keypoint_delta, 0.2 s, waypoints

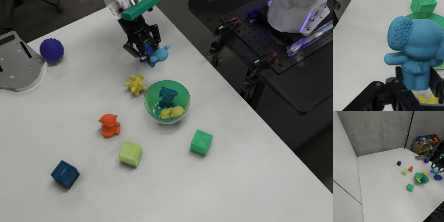R -42 898 733, 50 68 -53, -67 -8 -74, 38. Camera 1042, 0 86 51, 100 0 0

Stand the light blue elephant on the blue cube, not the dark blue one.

R474520552485467447534472504
